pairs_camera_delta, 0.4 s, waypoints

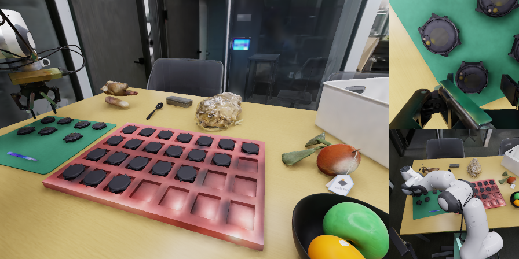R -587 -61 754, -2 87 49, -69 34 -64, 60. Camera 330, -2 -88 -47

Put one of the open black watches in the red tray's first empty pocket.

position x=-4 y=+5 z=+10 rotation rx=-1.5 ry=+0.4 rz=-1.7 grip=+1
